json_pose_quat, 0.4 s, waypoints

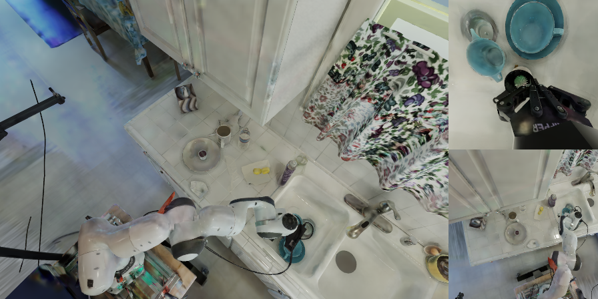R 551 -500 89, 2 1 -100, -100 4 -2, 4. Camera 240 -392 1438, 36 28 -89, 61 -79 0
{"arm": {"position": [0.551, -0.500, 0.089], "rotation": [0.012, -0.693, 0.720, -0.002], "gripper": 0.004}}

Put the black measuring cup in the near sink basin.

{"arm": {"position": [0.554, -0.508, 0.074], "rotation": [0.015, -0.690, 0.723, -0.015], "gripper": 0.000}}
